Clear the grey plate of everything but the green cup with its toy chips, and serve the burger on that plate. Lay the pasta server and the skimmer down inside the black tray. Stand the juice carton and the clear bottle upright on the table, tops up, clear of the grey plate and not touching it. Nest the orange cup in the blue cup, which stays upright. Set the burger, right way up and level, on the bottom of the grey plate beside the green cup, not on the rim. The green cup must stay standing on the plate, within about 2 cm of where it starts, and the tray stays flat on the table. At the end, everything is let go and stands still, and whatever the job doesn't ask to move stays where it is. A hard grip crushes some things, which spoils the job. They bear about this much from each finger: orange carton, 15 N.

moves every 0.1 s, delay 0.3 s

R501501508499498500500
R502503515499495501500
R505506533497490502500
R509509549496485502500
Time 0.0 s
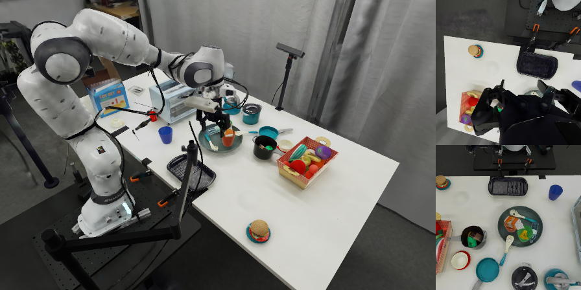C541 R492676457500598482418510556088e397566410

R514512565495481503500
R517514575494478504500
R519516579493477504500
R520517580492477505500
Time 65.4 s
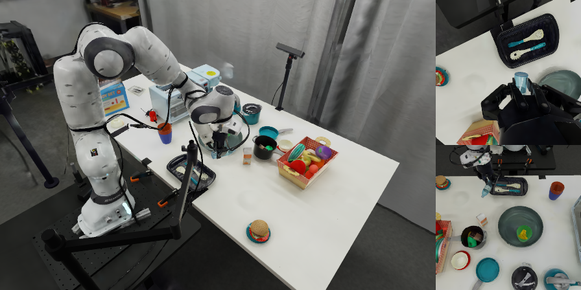C541 R496714464492600505462492592034e419572424

R516554460497503496490
R516553476498500496490
R516546491499499497490
R516539499500499497490
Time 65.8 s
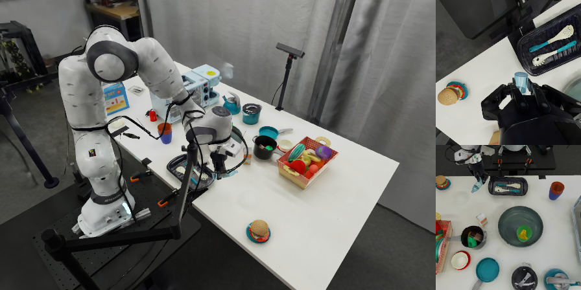C541 R497726444496600501472498596034e424574423

R517529504500499497490
R519522505501499496490
R520515505501499496490
R519510505501499497490
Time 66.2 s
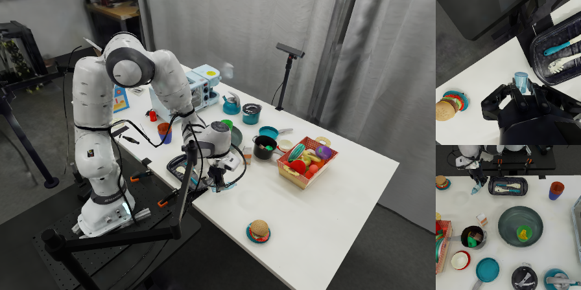C541 R496738438496600499473500596034e434578425

R519507504501499497490
R519505504501499497490
R518505504501499497490
R517505504501499497490
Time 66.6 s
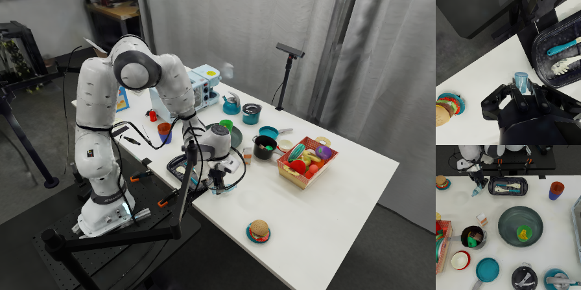C541 R496742438496600499472500596034e437581427

R514506503
R510505502
R505504501
R502502500
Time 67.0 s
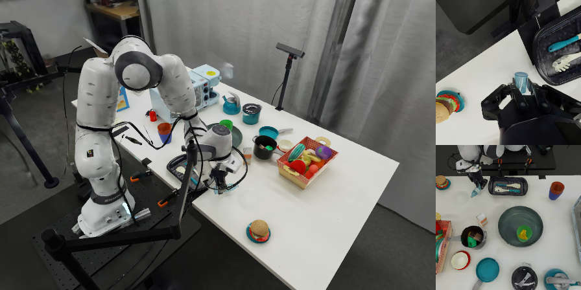C541 R499742439498600500472499596034e438581427

hold
R499498500
R499497500
R499497500
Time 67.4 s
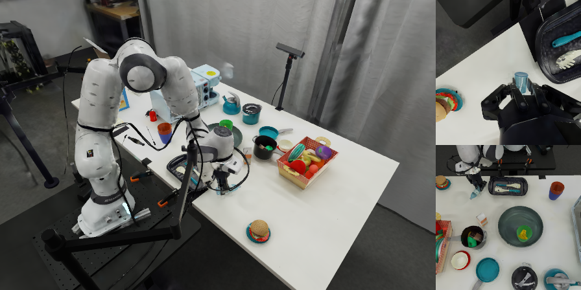C541 R501744439499600500471500596034e440583428

R499497500
R499497500
R499497500
R499497500
R499497500
R498498500
R497499500
R497499499
R497500499
R497500499
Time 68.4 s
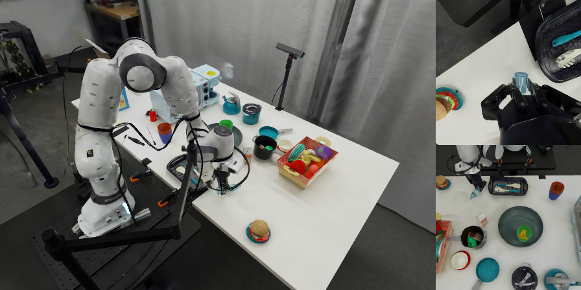C541 R502743440499600500471500596034e440583428

R497500499500500500523
R498499499500500500523
R499499500500500500523
R500499500500500500516
R501498500498500504507
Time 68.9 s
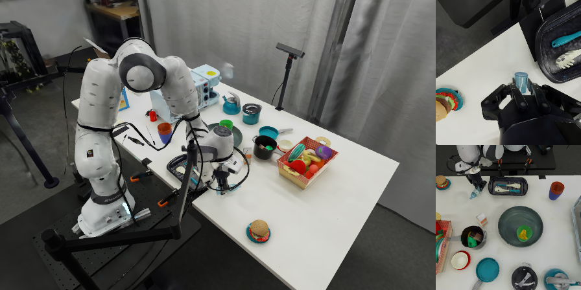C541 R501743439499600500471500596037e440583428

R502497501497500508500
R507493502495500517500
R514490502492500523500
R522488502489500530500
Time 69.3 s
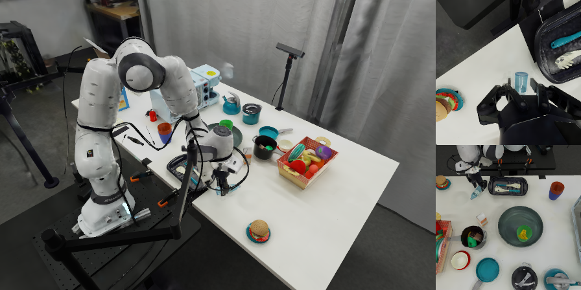C541 R500743440498600500471499596057e439582427

R527491501486500535500
R529500499484500536500
R531509498483499535500
R529521496484499530500
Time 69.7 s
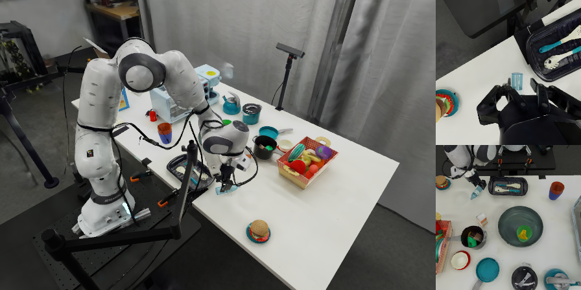C541 R499737441473596497471495596057e441584428

R527527494485499526500
R524531492487499519500
R521530492489499513500
R517526492490499507500
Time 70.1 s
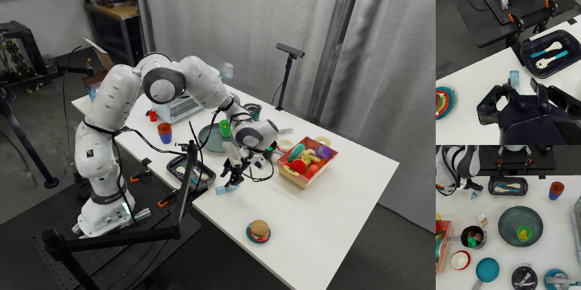C541 R503733444442581488472494596057e454597432

R514521492492499504500
R511514492492499502500
R509509492493499501500
R507506492493499500500
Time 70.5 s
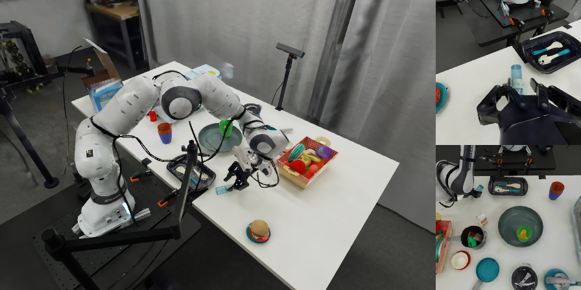C541 R506740444432572485472494596057e463612435

R506505491493499500500
R505505491493499500500
R505506491493499500500
R504506493494500501500
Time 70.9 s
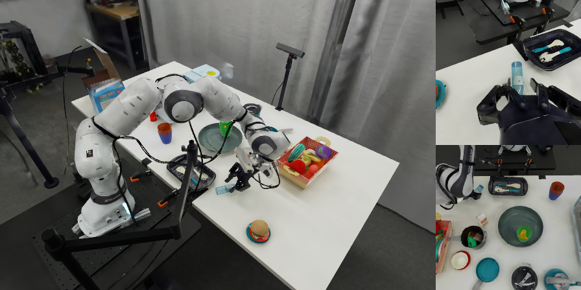C541 R508742444432571484472494596057e464615435

R503505496496500501500
R502504498
R502502499
hold
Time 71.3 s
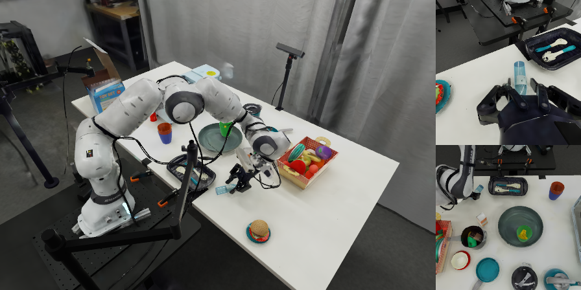C541 R508742442432570481472499596057e465617435

R500498500
R499497500
R499498500
R499498500
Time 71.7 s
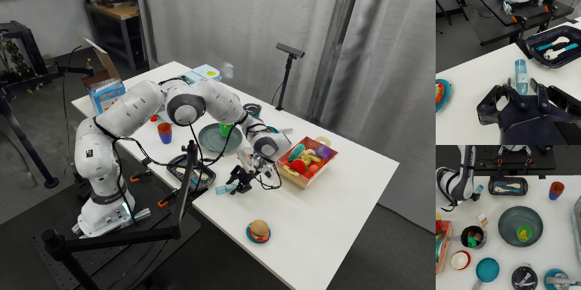C541 R509743442431570480472500596057e466619436

R498498500
R498498500
R498499500
R498499500
R495501501
R492504503
R493503503
R494503502
R496502502
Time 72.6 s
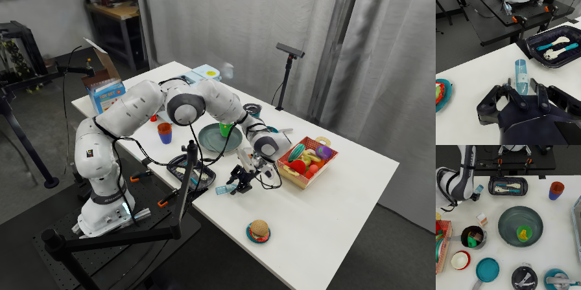C541 R509743442431570479471501596057e466619436

R497502501
R497502501
R497502501
R498502501
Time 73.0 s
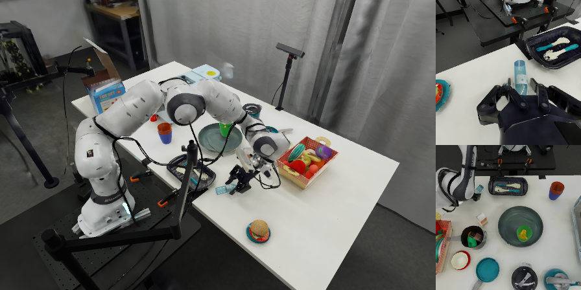C541 R508744442431569479471501596057e465619437

R499501502
R500501502
R500500502
R500500502
R500501502
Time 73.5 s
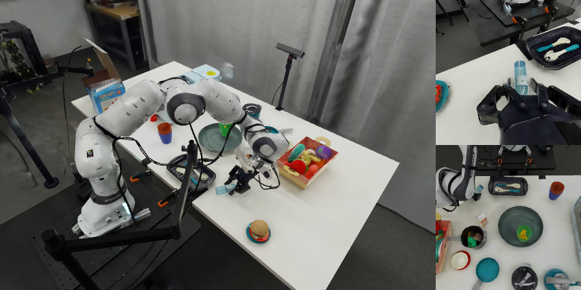C541 R507744442431569479471501596057e465618436

R500501502
R500501502
R500501502
R500501502
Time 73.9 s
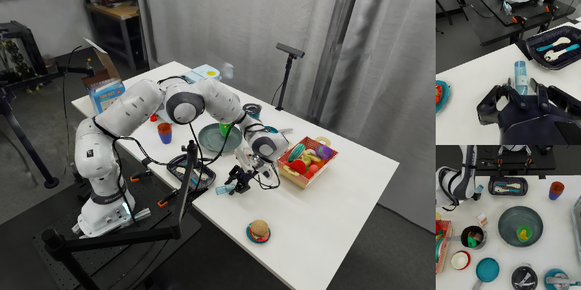C541 R507744442432570479471500596057e465618436

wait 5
R501501500500500500460
R501501500500500500460
R501501500500500500460
R501501500500500500460
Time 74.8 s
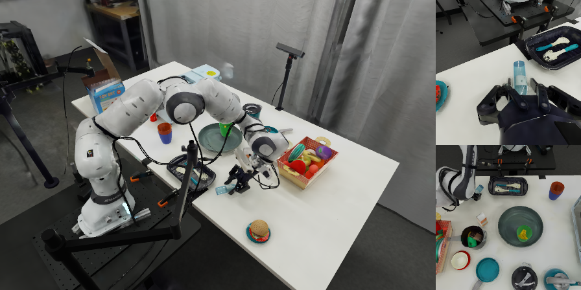C541 R507744442432570480471500596055e465618436

R501501500500500500466
R501501500500500500467
R501501500500500500467
R501493499500500499467
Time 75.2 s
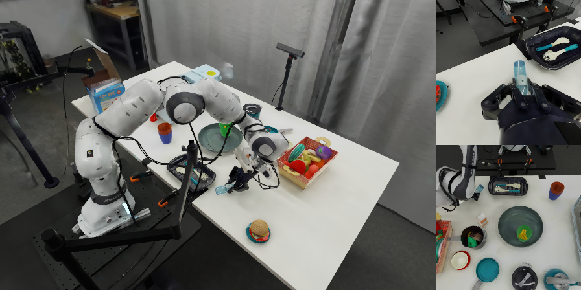C541 R507744442432570480471500596034e465617436

R502485499
R509475497498504492490
R515466495496507486490
R522461490494511477490
R525459486493514471490
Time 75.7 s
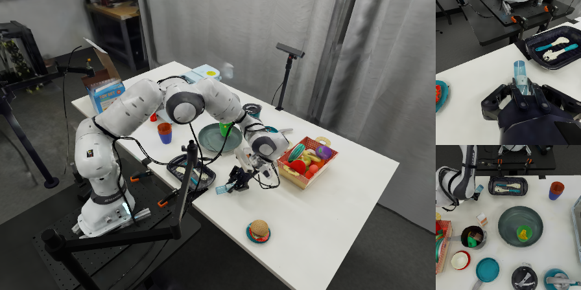C541 R508743443432571480472500596034e464616436

R525461483492516467490
R523465483491517466490
R522471482490518465490
R522476482489517465490
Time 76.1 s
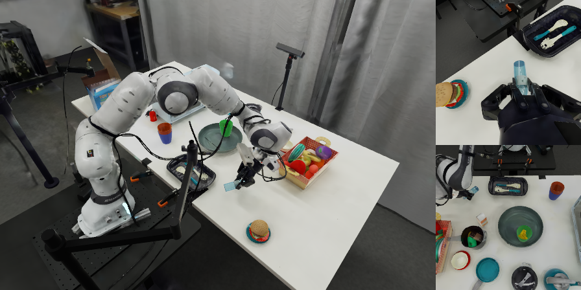C541 R519736441449584484486510598034e459606435

R522480481489517464490
R523482482489517464490
R524484482489517464490
R526486483490517464490
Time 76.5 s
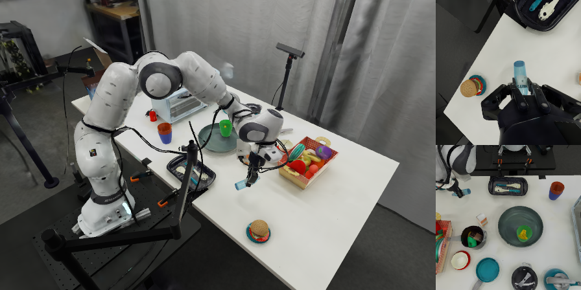C541 R532728438480597484513519597034e449593434

R528490484490517464490
R529493485490517464490
R531499485490516466490
R534504486489515467490
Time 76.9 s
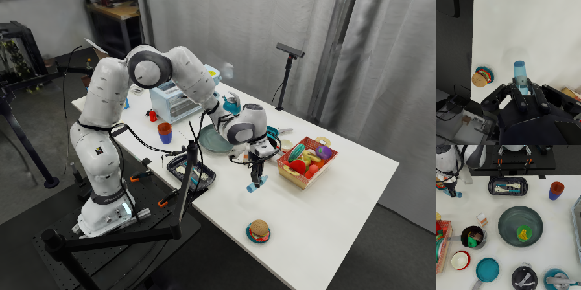C541 R542724433514596474540518590034e442589439

R533510488489512471490
R533514489489509475490
R528516492490505482490
R525515494491501488490
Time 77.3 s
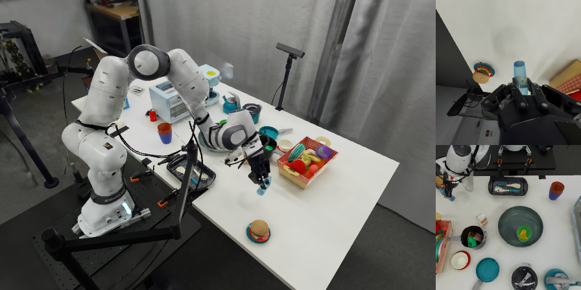C541 R550724429538585463563506578034e438595453

R521511496493499492490
R517507497495498495490
R514501499496498497490
R512496500496498498490
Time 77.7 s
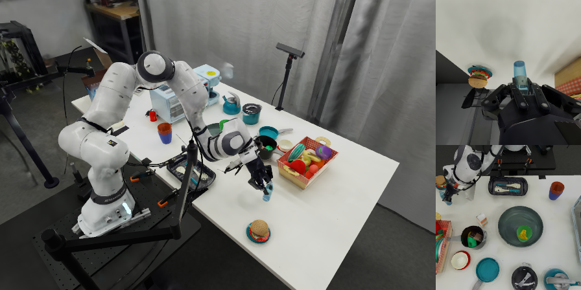C541 R554730427548575455569499572034e438609467

R511494501496498499490
R510493501497498499490
R509493500497498499490
R508494500496498499490
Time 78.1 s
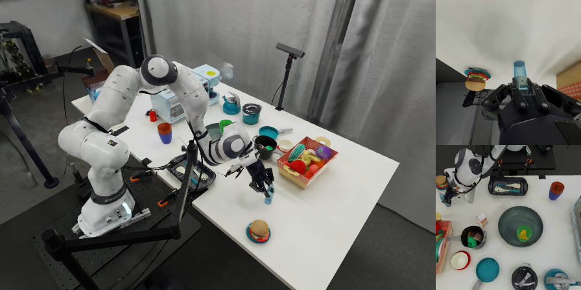C541 R555733426550573453570498572034e439614470

R507495500497498499490
R504497500497498500490
hold
hold
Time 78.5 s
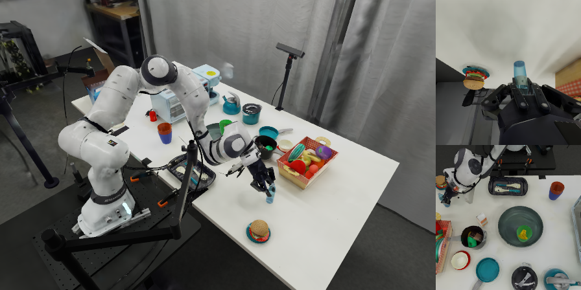C541 R557732426551572453569498572034e439614470

hold
hold
hold
hold
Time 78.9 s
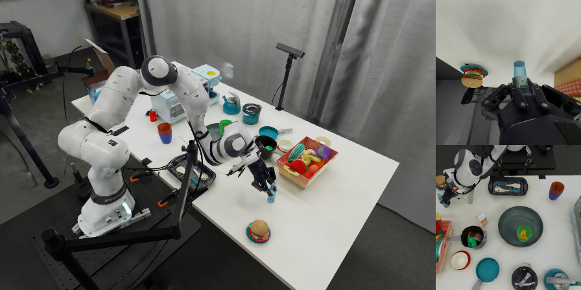C541 R558732427552571453568499573034e438615471

hold
hold
R499503500
R499505500
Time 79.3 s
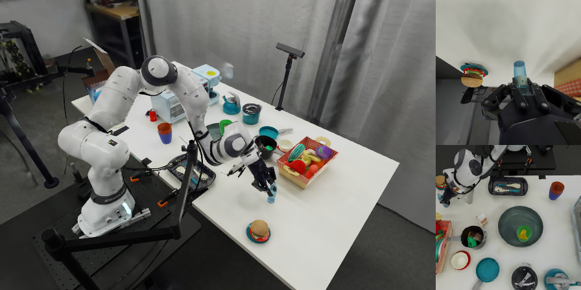C541 R558731426552571452568500573034e438616471

R499507500
R499509500
R499508500
R499508501
R500506502
R500506503
R500505504
R500505503
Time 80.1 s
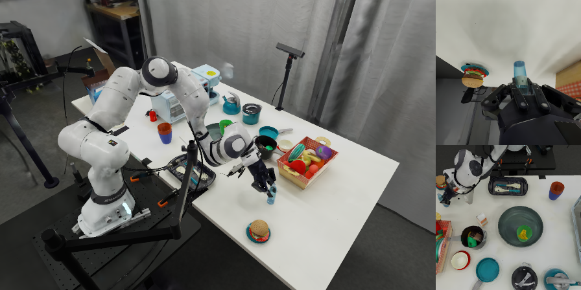C541 R558732426552571452568500573034e438616471

R500505503
R501504501
R501502500
R501501499
hold
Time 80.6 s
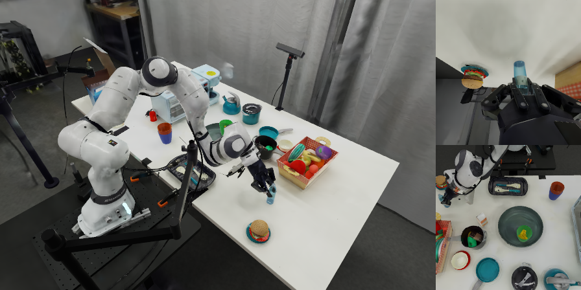C541 R557733426551571452568500573034e438617472

hold
hold
hold
hold
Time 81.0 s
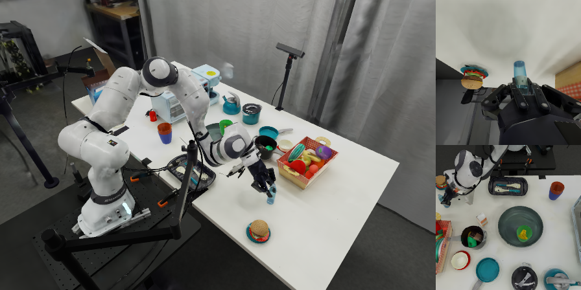C541 R558733426551571452568500573034e439617471

R499501501500500500540
R499501501500500500540
R500501501500500500540
R500499500500499500540
R501488499500499500536
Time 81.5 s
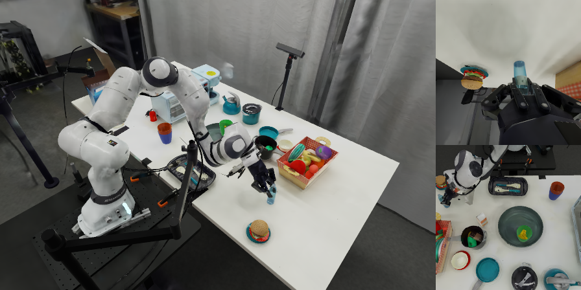C541 R558733426551571452569499573038e439617471

R502478499500499500527
R501457498500501500518
R499439496501502501509
R494429489504507503500
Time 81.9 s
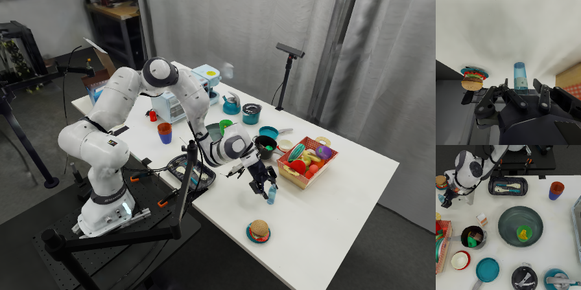C541 R558734426551571452569499573075e439616471

R487428482507512505500
R478440471512520507500e486433451
R472454463517526509500
R468473459520530510500
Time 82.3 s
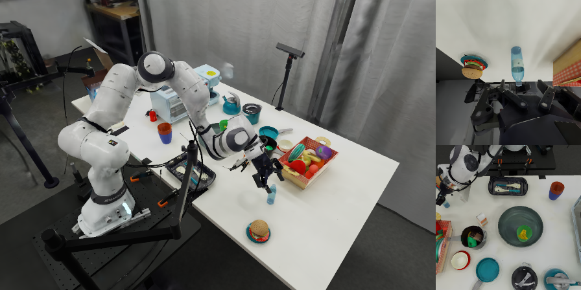C541 R561720424551570451572496569088e437609467

R467487460522532510500
R468500464523533509500
R468508467523534508500
R468517470522533508500
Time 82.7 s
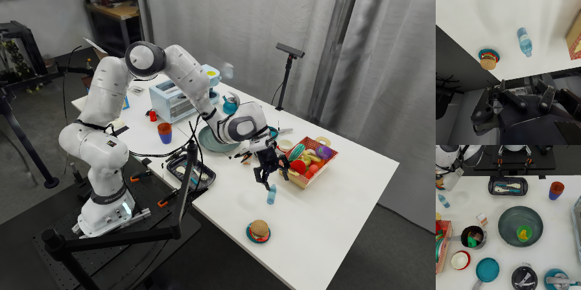C541 R556706410530581449591492541088e437594453

R467524473521533508500
R468531478519529507500
R470536483517527506500
R478535491513519504500
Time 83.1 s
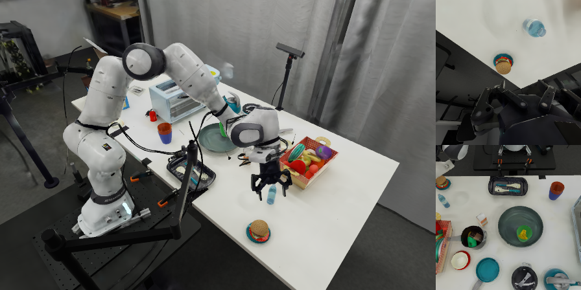C541 R548709398511591459599492508088e441590443

R484533497509513503500
R491523503505507503500
R495514506502503502500
R498506507
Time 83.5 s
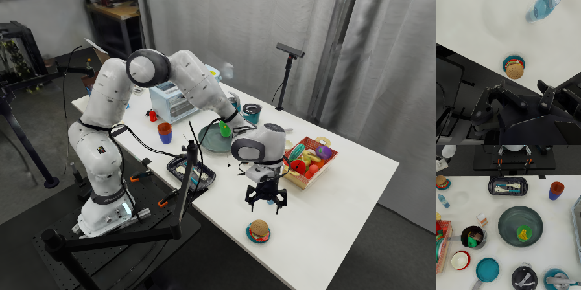C541 R540719391498596473598497482088e446591437

R499503506
R499501505
R498501504
R498501503
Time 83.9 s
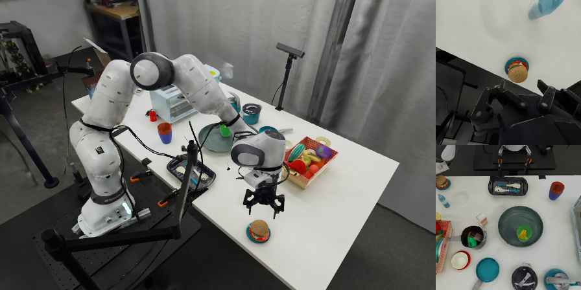C541 R539723391495597475598499478088e448593436

R498501503
R498501502
hold
hold
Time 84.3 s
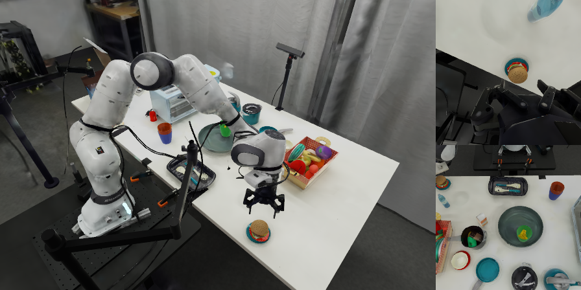C541 R539723391495597476597499477088e448593436

hold
R500499498
R500499498
R500499498
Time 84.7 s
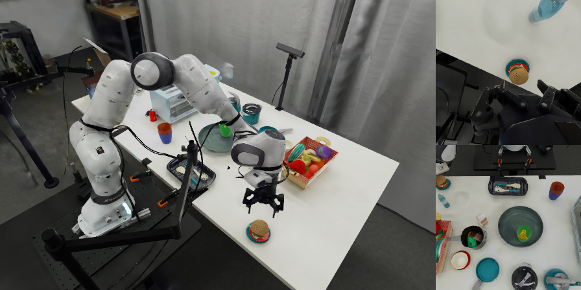C541 R538723392495597476597500477088e448593437

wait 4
R500507496
R500515492
R500526489
R500536486
R503536488
R505533490
R506525494501498498500
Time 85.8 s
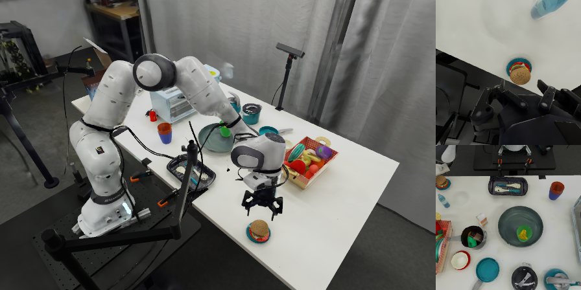C541 R537727390493597476597501476088e450595437

R507518497502498497500
R508510499502498497500
R507505500502498497500
R507503500502498497500
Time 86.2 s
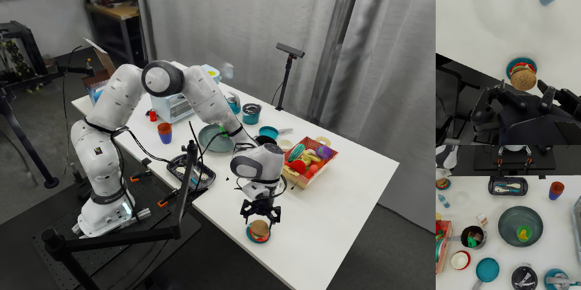C541 R536736387492596475597502476088e454600438

R506502501502498497500
R506503501502498497500
R506503501502498497500
R504502500
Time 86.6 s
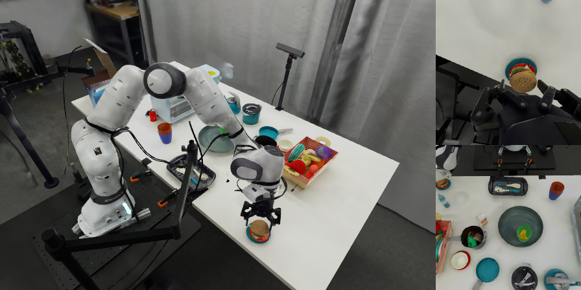C541 R536737387492597475597502476088e455601437

hold
hold
R499498502
R499498503
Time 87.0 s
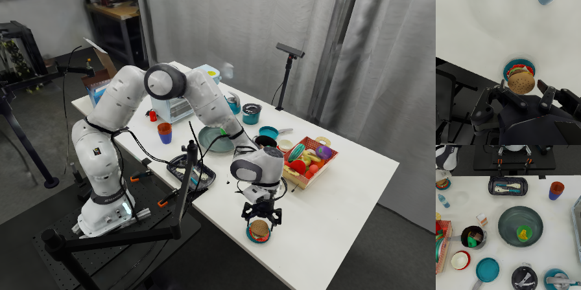C541 R538738387494597476597500477088e455601436

R499498503
R498498502
R498498501
R497499500
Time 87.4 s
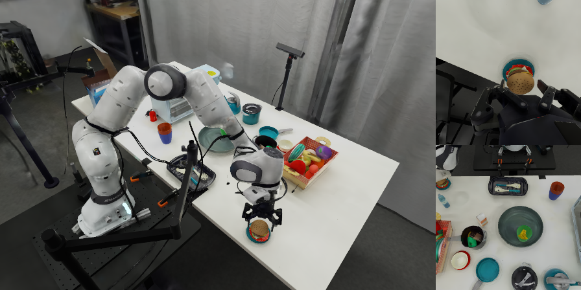C541 R538738387495597476597500478088e456601436

R497500500
R496500500
R496500500
R497500500
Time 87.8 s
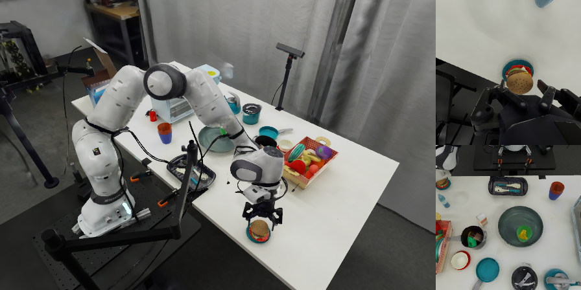C541 R539738387495597477597499478088e455601436

hold
hold
R500499500499500500460
R500499500499500500460
R500500500499500500460
